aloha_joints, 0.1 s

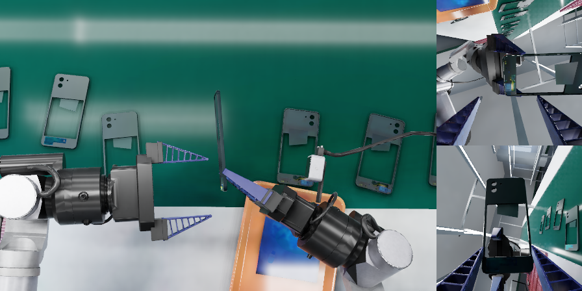R joints -3 -18 13 -90 -130 52 -124, 372 -13 203, 54 82 20, 24 7 -97, 74. L joints -15 18 5 -93 102 84 6, 342 25 223, 10 -99 -12, 97 7 25, 89. Camera 138 0 1107, 30 0 -95, 1 -100 0
[-0.261, 0.322, 0.079, -1.616, 1.782, 1.460, 0.103, 0.86, -0.049, -0.317, 0.224, -1.575, -2.262, 0.911, -2.158, 0.71]

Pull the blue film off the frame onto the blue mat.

[-0.261, 0.322, 0.078, -1.615, 1.783, 1.461, 0.104, 0.83, -0.049, -0.318, 0.224, -1.575, -2.262, 0.911, -2.157, 0.32]
